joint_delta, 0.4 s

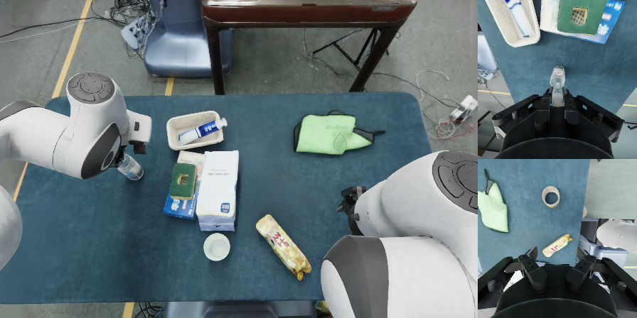R joints 1 -41 -1 -155 -1 113 44, 323 -250 310, -1 0 -100, -100 -2 1, 85. L joints 4 8 -5 -125 23 135 28, 564 292 202, 7 27 -96, -100 1 -7, 20. Camera 257 -36 876, 38 0 -92, -2 -100 -1

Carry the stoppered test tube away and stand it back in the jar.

L496449489535452417541480
